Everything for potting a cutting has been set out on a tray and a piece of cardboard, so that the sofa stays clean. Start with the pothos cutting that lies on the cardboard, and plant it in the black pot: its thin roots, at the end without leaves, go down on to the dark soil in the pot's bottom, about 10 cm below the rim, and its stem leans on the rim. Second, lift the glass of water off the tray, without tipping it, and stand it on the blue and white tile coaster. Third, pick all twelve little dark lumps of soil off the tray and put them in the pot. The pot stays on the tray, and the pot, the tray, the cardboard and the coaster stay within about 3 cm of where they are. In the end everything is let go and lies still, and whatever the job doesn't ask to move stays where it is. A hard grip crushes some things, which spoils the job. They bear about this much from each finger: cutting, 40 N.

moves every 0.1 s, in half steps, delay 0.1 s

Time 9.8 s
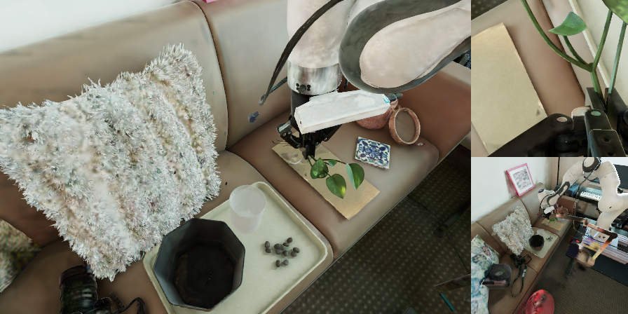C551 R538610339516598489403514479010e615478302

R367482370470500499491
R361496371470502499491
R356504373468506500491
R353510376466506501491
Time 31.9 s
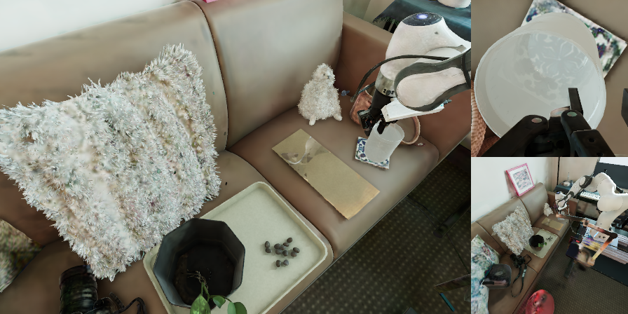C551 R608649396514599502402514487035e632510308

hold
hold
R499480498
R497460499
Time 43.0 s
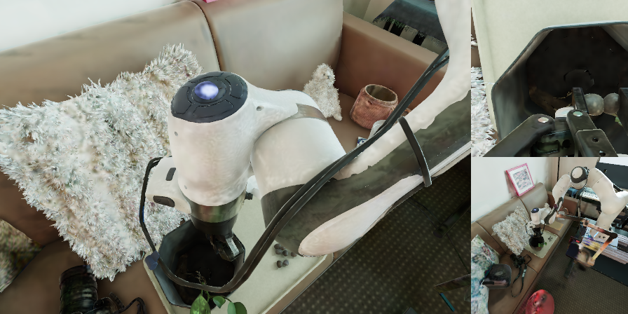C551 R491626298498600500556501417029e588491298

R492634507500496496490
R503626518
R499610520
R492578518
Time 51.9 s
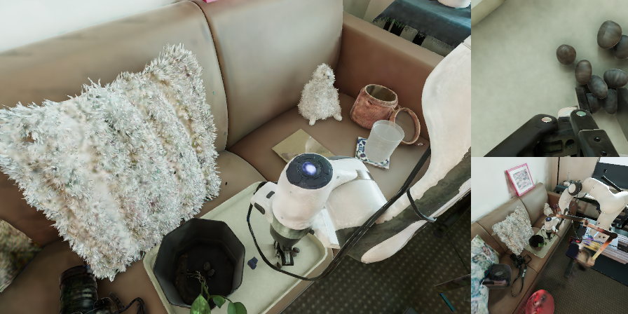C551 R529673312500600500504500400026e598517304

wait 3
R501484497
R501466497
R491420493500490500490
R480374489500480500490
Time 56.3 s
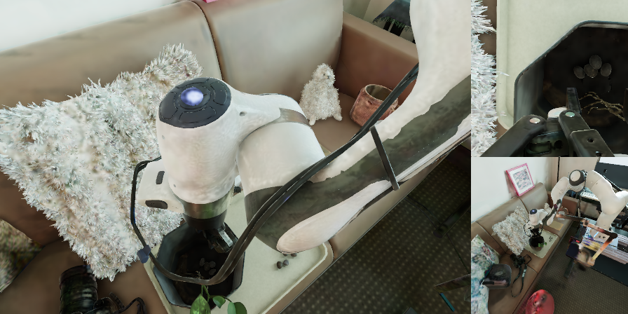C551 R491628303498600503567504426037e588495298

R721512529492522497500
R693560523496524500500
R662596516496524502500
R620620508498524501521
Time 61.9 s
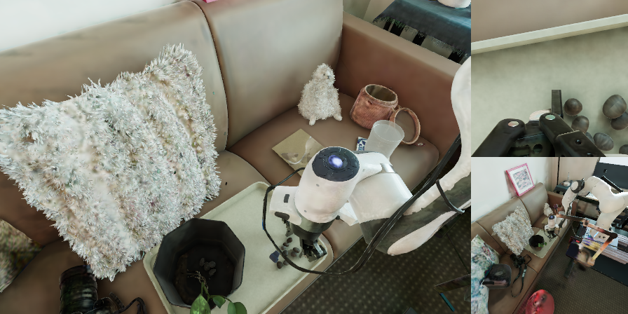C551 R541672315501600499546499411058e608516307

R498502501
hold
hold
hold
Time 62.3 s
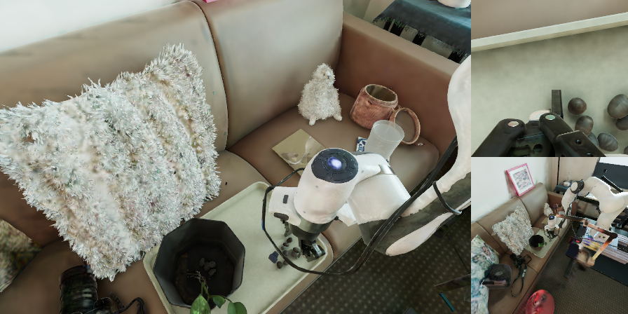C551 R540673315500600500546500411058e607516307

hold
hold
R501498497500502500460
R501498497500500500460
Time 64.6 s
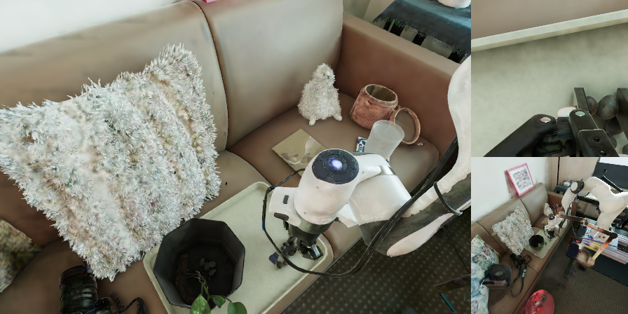C551 R540673314500600500545500411027e607516307

R502498504
R502498504
R502498504
R502498504
R502480504
R501462502
R485414495500496500490
R469370489500494500490
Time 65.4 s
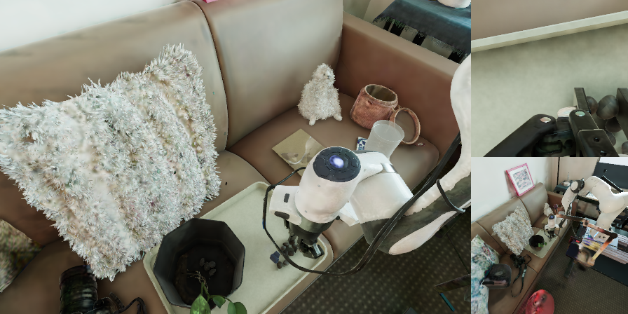C551 R541672315500600500545500411027e607515307

R450330479499490498490
R446308474498488496490
R436304465499486492490
R430312460499482492490
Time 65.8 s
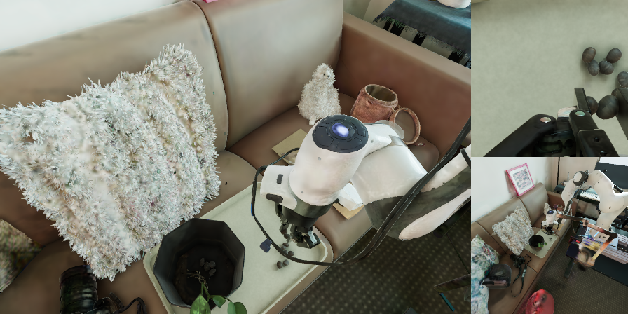C551 R532652314496600501547502412027e608500306

R401350447499482492490
R376388440497482493490
R350438434497484493490
R328476432497484493490
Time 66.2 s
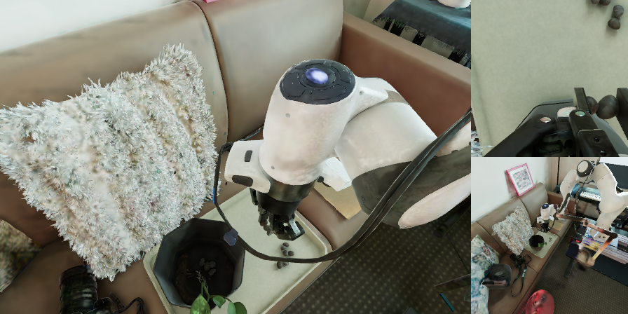C551 R517627308497600502553503415027e605484302

R337532445496486495490
R351578457494490496490
R401624475492494497490
R444656495490498496490
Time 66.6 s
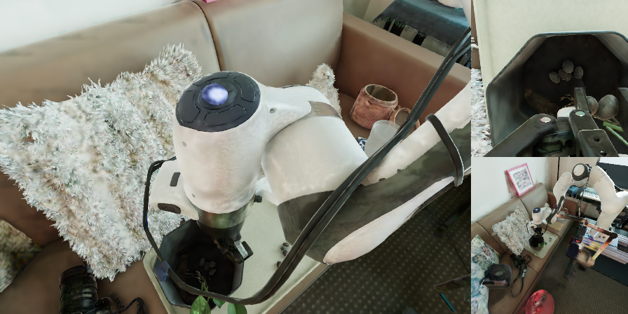C551 R493625296499600504560504420027e588489297

R475660508490500497490
R482650514493500499490
R479616513
R476586510
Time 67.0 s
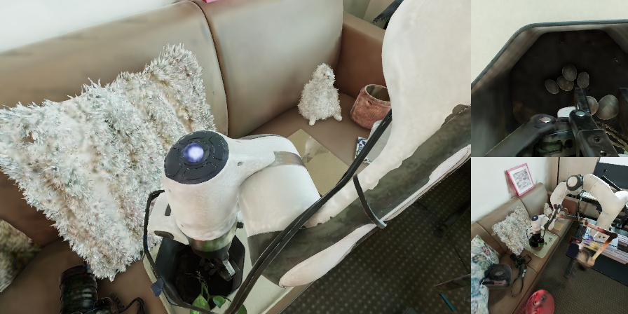C551 R491644295501600501559500419027e581504296

R473554509
R475534508
R480522508
R483518507
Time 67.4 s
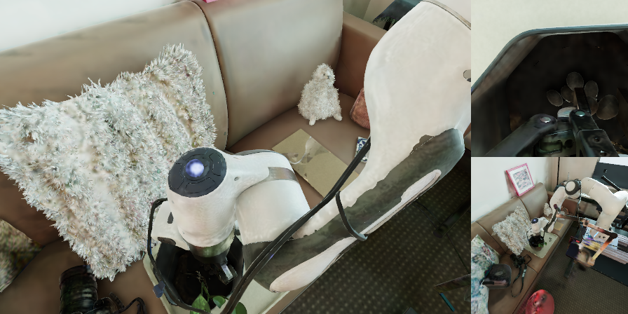C551 R490651296501600500558500419027e579510295

R485518506
R486518503
R488518503
R491516499
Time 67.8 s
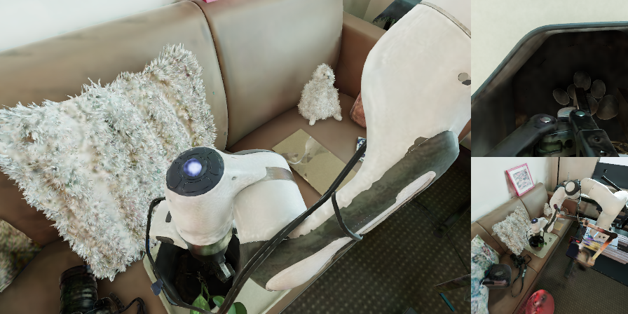C551 R488651296501600501559500420027e579512295

R495510498
R497504499
hold
R500494500
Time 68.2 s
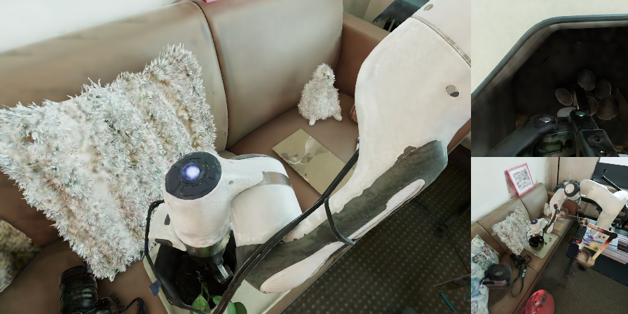C551 R488654296500600500560500420027e578514294

R502494499
R503494497
R503494497
R503494497
R503494497
R504494498
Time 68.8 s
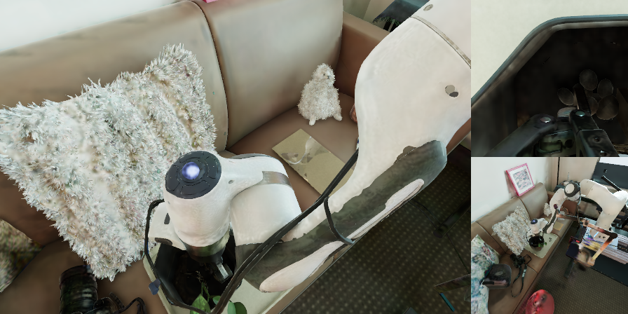C551 R487654297500600500560500420026e578514294

R504494498
R504478498500500500514
R504462498500500500512
R504416498500500500512
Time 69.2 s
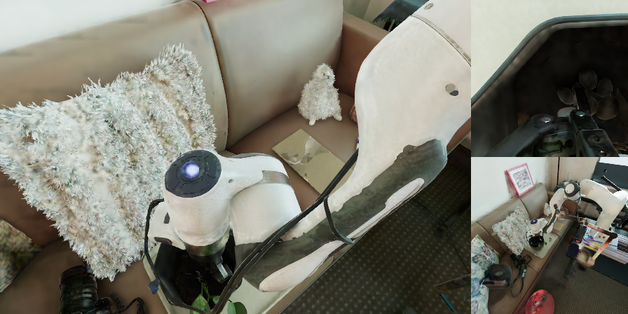C551 R487653297500600500560500420030e578513295

R506376498500500500505
R535344507499510498500
R567330516500520496500
R626372535501546493500
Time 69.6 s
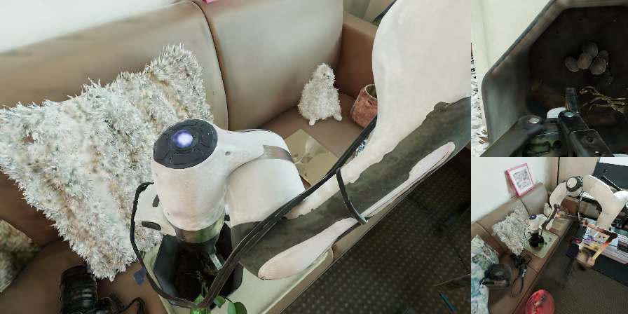C551 R484637297497600499558501419039e582503296

R673418548501566491500
R699482553499588492500
R699526549498602496500
R671578538499612498500
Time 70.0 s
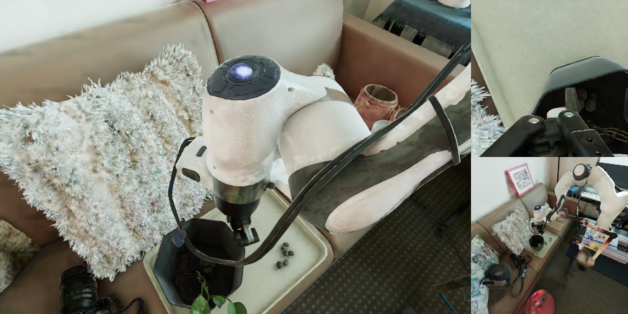C551 R505626306500600499529499404039e595488300

R638612530502618499500
R594628520504612500507
R562636514504604500507
R533626508503586501505
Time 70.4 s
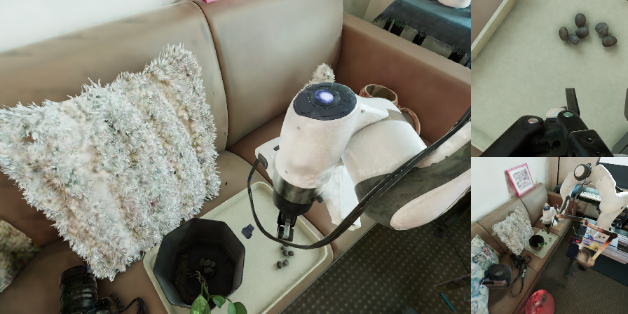C551 R529641312501600499471499404043e602489303

R517616510503572503500
R503590512505552502500
R498570512505536502500
R491546510505522502500e495546504
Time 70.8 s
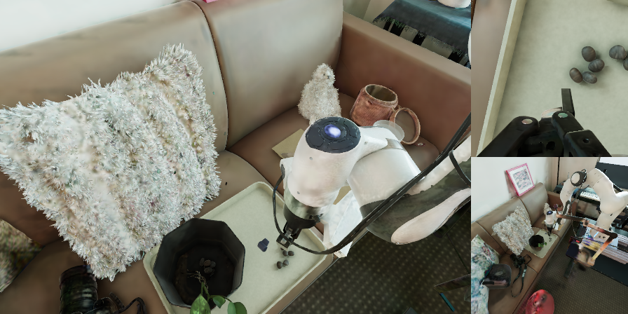C551 R535655313501600498439499421045e600498304

R488530507505512502500
R487520505503506503500
R489516505
R490516502
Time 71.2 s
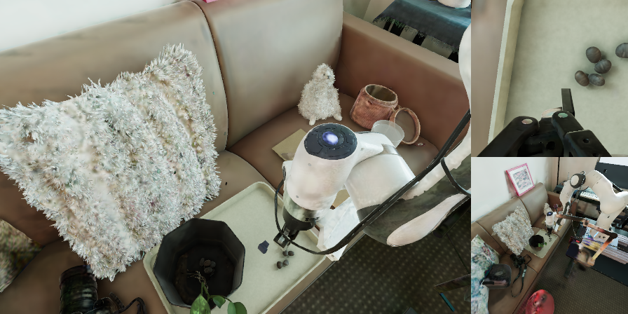C551 R535658313501600499434500425045e600501304

R491516499
R492514497
R492510497
R493504499
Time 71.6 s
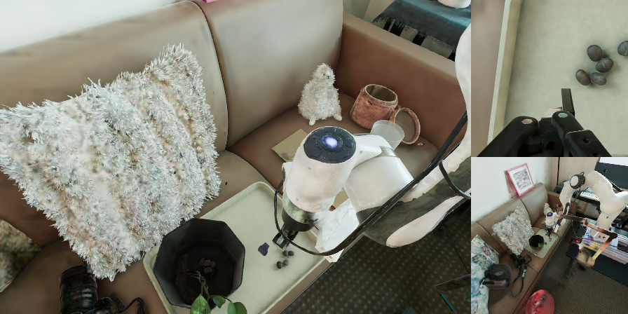C551 R534659314500600500434500425045e600502305

R496500502
hold
R503496501
R504496500
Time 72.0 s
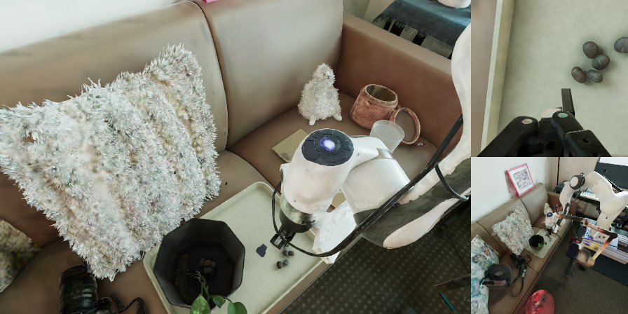C551 R533660314499600500433500425045e600504305

R504498500
R504498498
R504498498
R503498497
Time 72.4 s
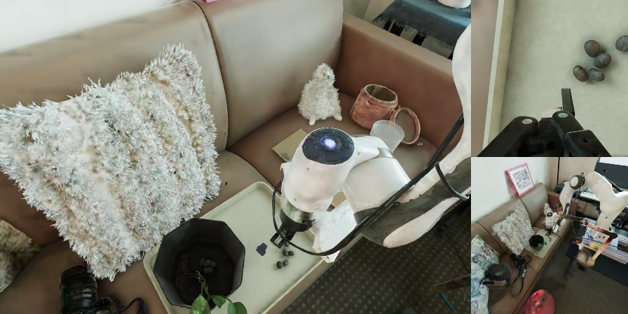C551 R533660314499600500433499426045e600504305

R503498497
R503498497
R505512496499502498500
R507524495499506498500
R509546494499512498500
R508564499501516497500
R506568504502514499500
R501566508504510498500
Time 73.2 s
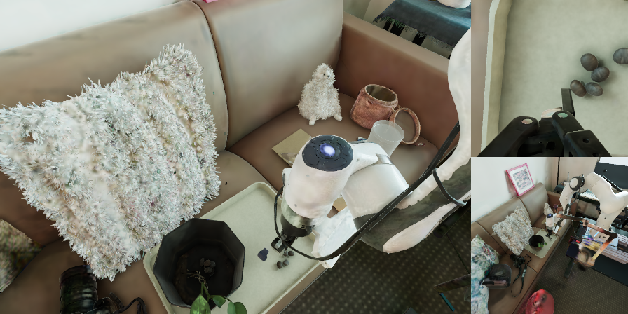C551 R534664312500600498430499429045e600507305

R494554511504506500500
R490542513
R489528515
R491520515
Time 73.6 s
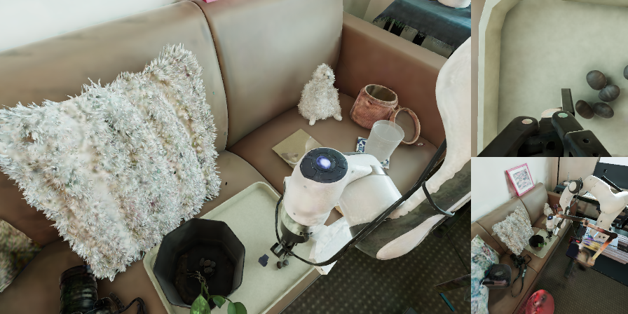C551 R535671311501600498427499431045e600513305

R493514514
R495512513
R496510510
R496510510
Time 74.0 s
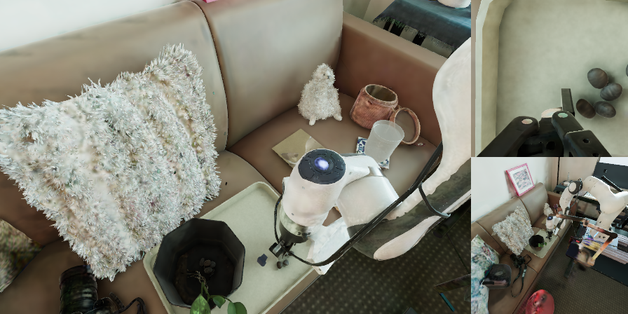C551 R535671312500600498427499431045e599514305

R494508507503500501460
R493506505503500501460
R496504502501500502460
R498502501500500500469
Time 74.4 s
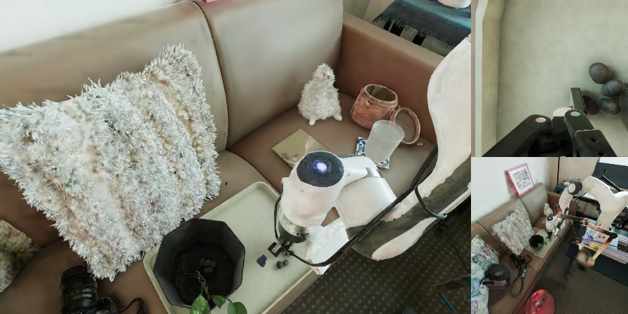C551 R534673313500600500427500431028e597514304

R502500499498500501477
R502500499498500501477
R502500499498500501477
hold
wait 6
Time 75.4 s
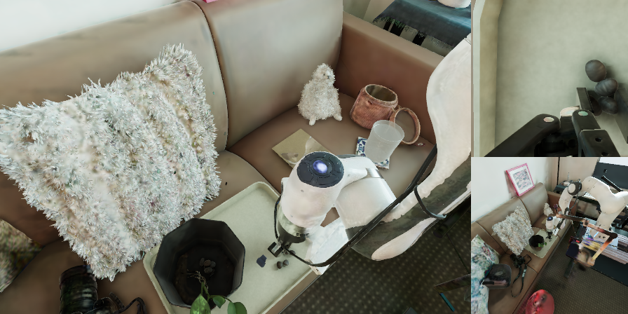C551 R534673313500600500427500431023e597514304

hold
hold
hold
hold
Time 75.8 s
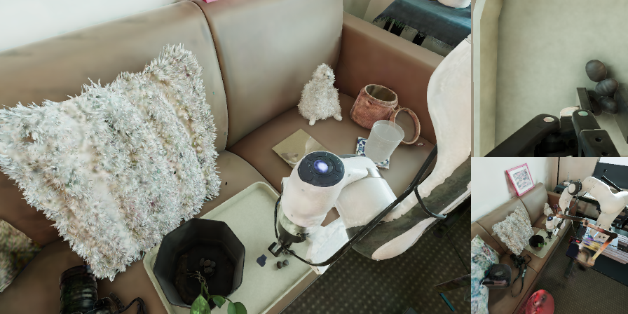C551 R534673313500600500427500431023e597515304

hold
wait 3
R499482498
R499464498
R487414495501506497490
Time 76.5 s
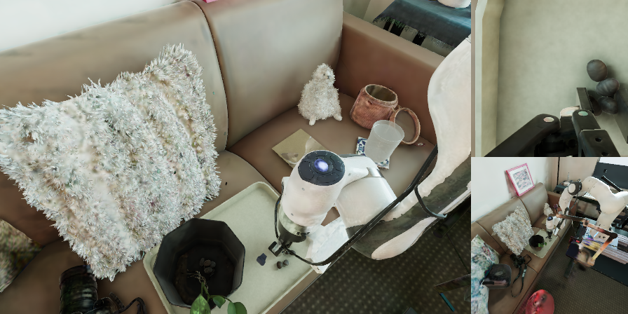C551 R534672313499600500427499431023e598514304

R474366489501510497490
R461320484502516495490
R455292479504522494490
R447286470503526492490
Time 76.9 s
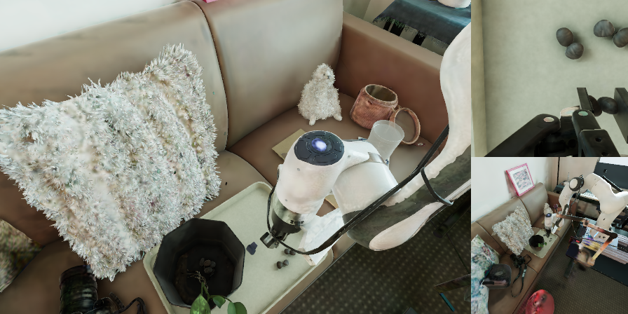C551 R526659313496600498424496436023e599505304

R442292463504528490490
R418332451504528490490
R391368445504528490490
R364422441505526491490
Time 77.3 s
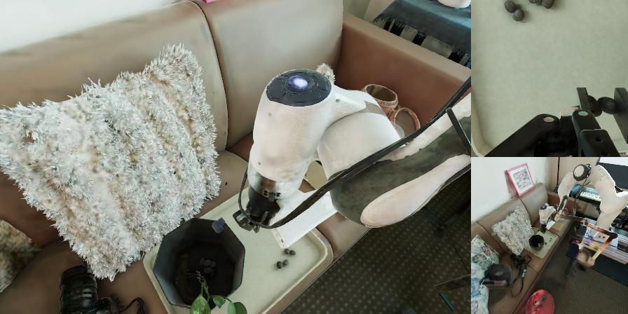C551 R512631310496600497416496446023e597488301

R341462439505526491490
R349522453506522493490
R364568463506520493490
R410612480505516496490
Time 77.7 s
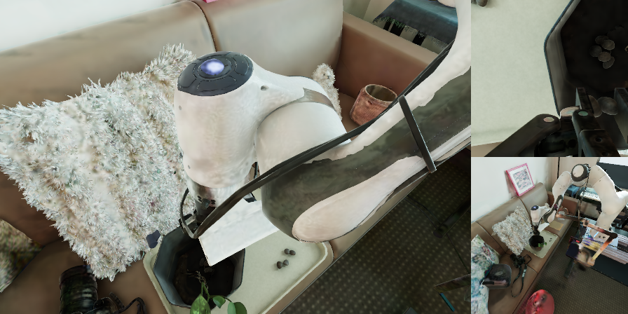C551 R491624301499600498411498455023e585488295

R451640496503512497490
R478642509504510498490
R484628515504506500490
R478592515507504501490
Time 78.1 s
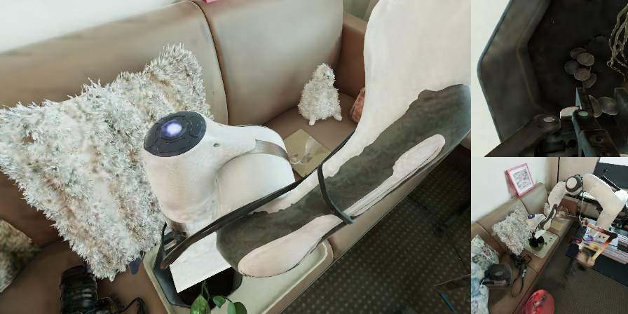C551 R485642297501600497409500459023e576503292

R475562512508500503490
R472530511510498504490
R472510511510498504490
R477500512510496503490
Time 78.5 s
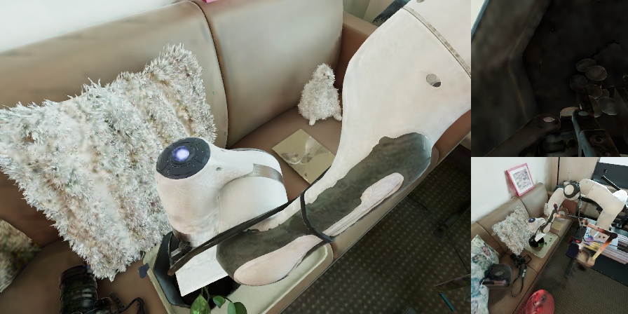C551 R485653298501600495408499461023e574512291

R480496510510496503490
R481496508510496503490
R485498506509496501490
R486498503509498501490
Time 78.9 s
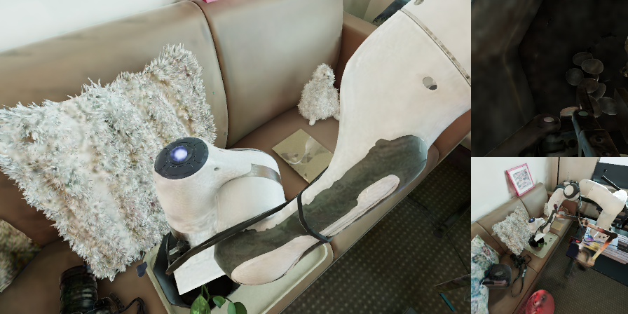C551 R483653299501600497408499461023e573513291

R491498504507500501490
R497498503
R502498504
R504496505
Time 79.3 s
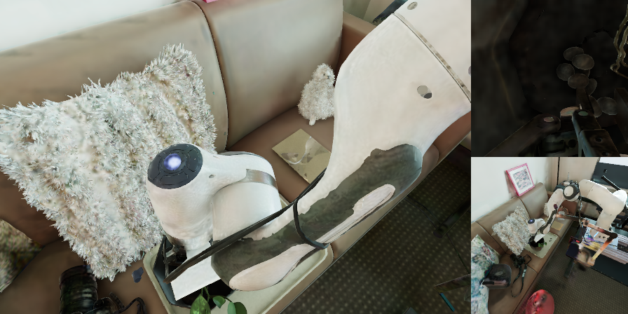C551 R481653299500600500409500459023e572513290

R505494502
R504494500
R504494498
R504494498
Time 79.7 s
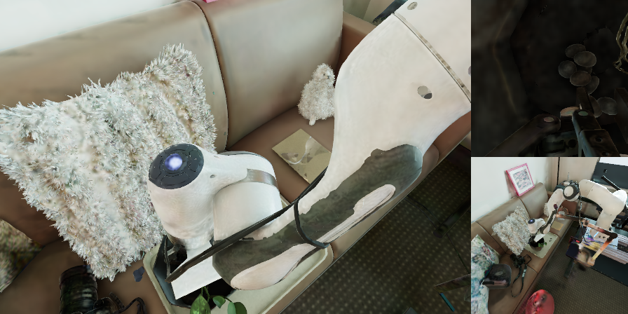C551 R481653299500600500408500460023e572513290

R506496498
R505498496
R507498495
R505498496
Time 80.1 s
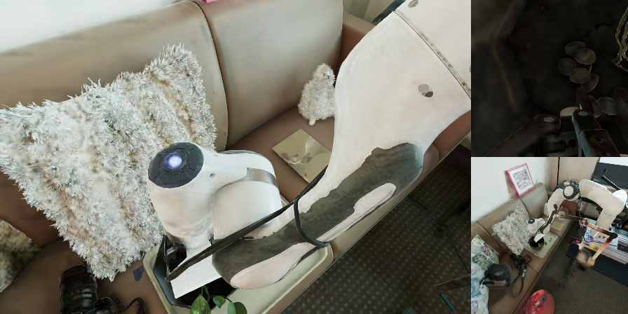C551 R481653300500600501408500460023e572513290

R504498498
hold
hold
hold
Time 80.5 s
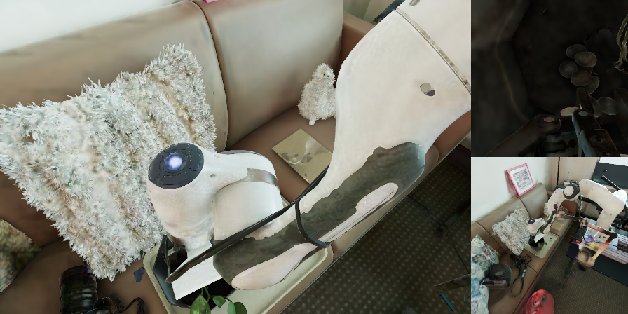C551 R482652299500600500408500460023e572512290

hold
hold
R499482498500500500514
R499464498500500500512
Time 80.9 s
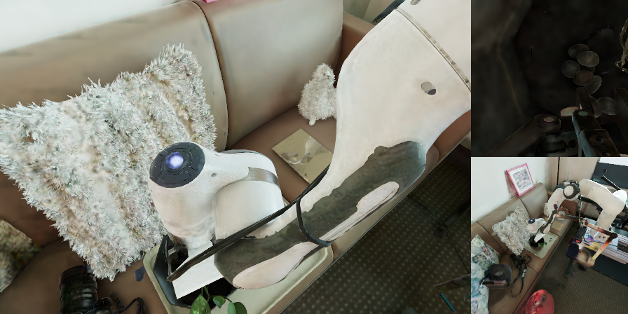C551 R482652299500600500408500460023e572512290

R499414498500500500512
R498370496497500499505
R535344501497474499500
R573334505498450494500
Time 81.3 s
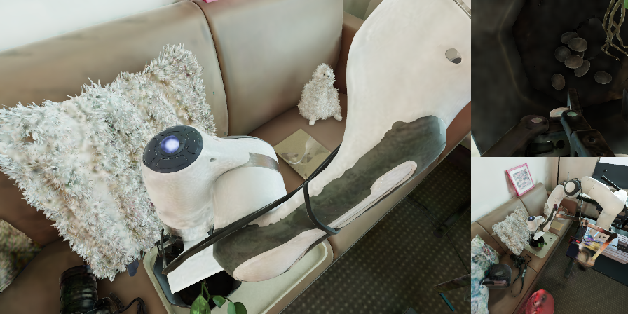C551 R481645300498600501408499460036e573507291

R632380511500408494500
R674428518499380492500
R691474518500360494500
R682500512497352497500
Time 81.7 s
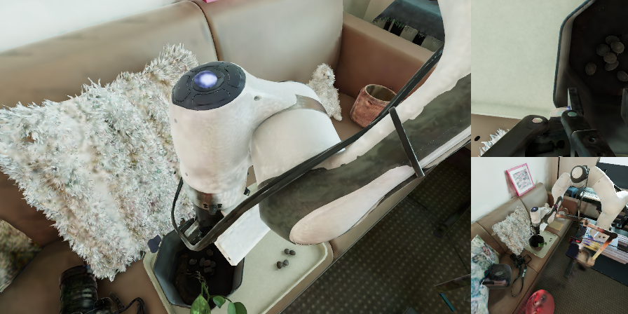C551 R497625304500600502434502425035e588487296

R646522508494348500500
R613534506494346502500
R573556505497346503512
R548578506498346505512
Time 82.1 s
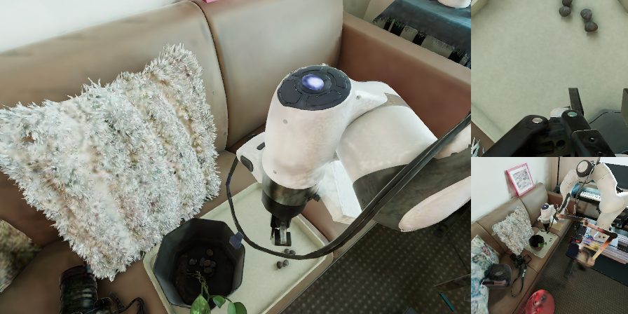C551 R521629307502600500495500400035e604483302

R528598506496346506509
R520612507495346504500
R512614513496354506500
R508614520496362506500
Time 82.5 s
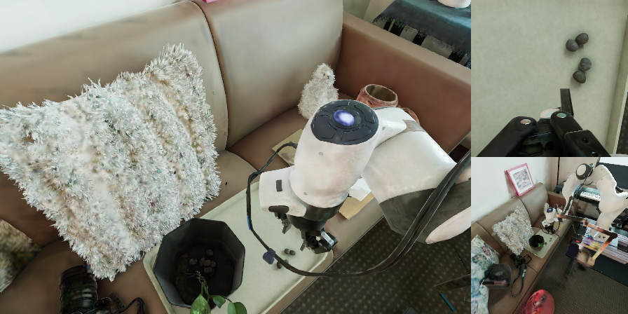C551 R533640306503600501567498426047e609489304

R498602522496382506500
R492590523497400508500e503592512
R482568520499426507500e501574508
R475552519499446507500
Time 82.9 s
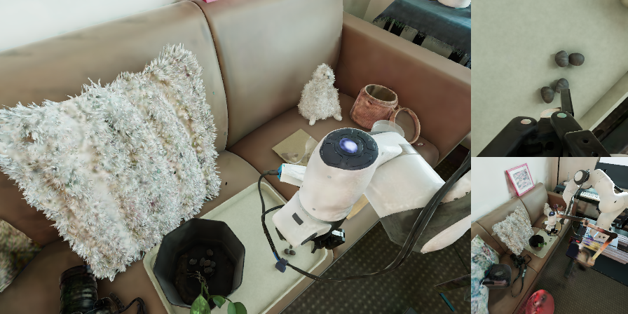C551 R540654307503600500599497484046e610499307

R473536518499468507500
R471524518500482506500
R471518518500490506500
R472516516500492506500
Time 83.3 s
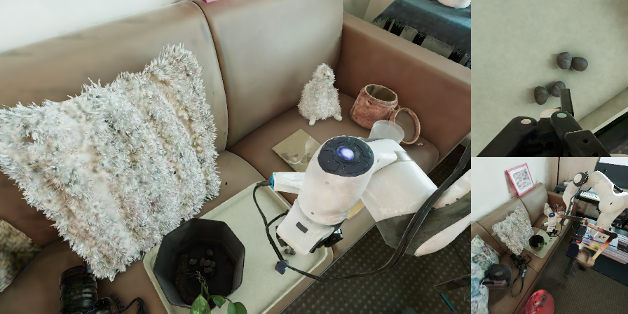C551 R540658307503600499600497499046e610503307

R473516513500494506500
R473516513500494506500
R476516510500496506500
R481512506
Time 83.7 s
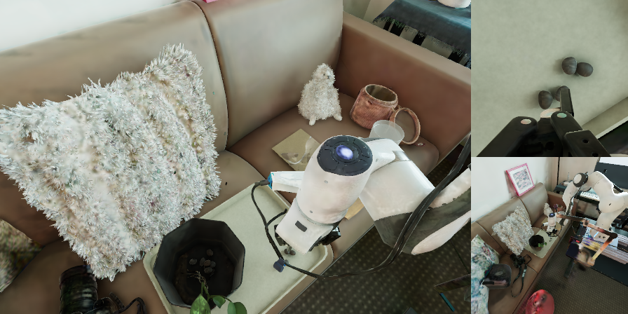C551 R539658308502600500600498502046e610504307

R486506502
R490502502
R494496500
R498494501
